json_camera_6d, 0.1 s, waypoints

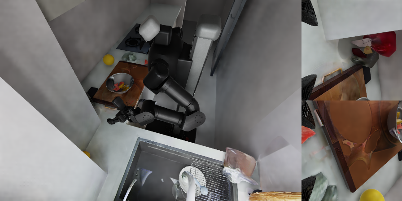R -82 -500 1494, -52 80 30, -73 -60 32, 92. L -266 95 981, -70 4 71, 52 -65 55, 92. Camera 1182, 0 -62 -78
{"right": {"position": [-0.082, -0.500, 1.494], "rotation": [-0.438, 0.049, -0.897, -0.732, -0.599, 0.325], "gripper": 0.092}, "left": {"position": [-0.266, 0.095, 0.981], "rotation": [-0.488, -0.755, -0.438, 0.522, -0.655, 0.547], "gripper": 0.092}}

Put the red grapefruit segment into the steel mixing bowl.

{"right": {"position": [-0.062, -0.488, 1.509], "rotation": [-0.342, 0.162, -0.926, -0.866, -0.437, 0.243], "gripper": 0.087}, "left": {"position": [-0.266, 0.095, 0.981], "rotation": [-0.488, -0.755, -0.438, 0.522, -0.655, 0.547], "gripper": 0.092}}
